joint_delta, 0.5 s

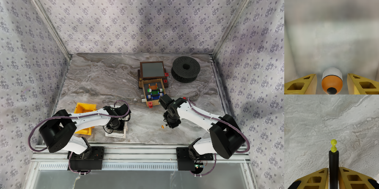R joints 37 81 45 -54 -1 99, 167 -175 55, 0 0 -100, -89 -46 0, 10. L joints -52 85 39 -42 -5 -43, 152 145 18, 9 3 -100, -12 -99 -4, 33. Camera -138 -15 952, 49 1 -87, 1 -100 0

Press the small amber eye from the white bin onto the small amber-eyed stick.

R567516514550569474490 L500501500502500502479
